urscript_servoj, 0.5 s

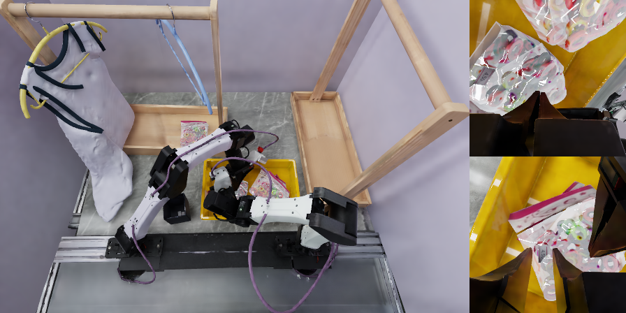R joints 72 88 43 -9 35 37, 175 -4 57, 70 30 -65, 40 -92 1, 25. L joints -49 140 123 -80 34 14, 213 -62 61, -48 -30 -82, -72 -40 56, 2. Camera -123 -39 936, 47 -2 -88, -1 -100 1
servoj([1.2628, 1.5377, 0.7589, -0.1566, 0.6174, 0.6470]) # right
rq_move(181) # right
servoj([-0.8613, 2.4387, 2.1474, -1.3962, 0.5997, 0.2447]) # left
rq_move(248) # left

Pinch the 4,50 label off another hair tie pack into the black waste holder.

servoj([1.2623, 1.5511, 0.7579, -0.1599, 0.6197, 0.6574]) # right
rq_move(179) # right
servoj([-0.8611, 2.4638, 2.1448, -1.3986, 0.5989, 0.2452]) # left
rq_move(251) # left
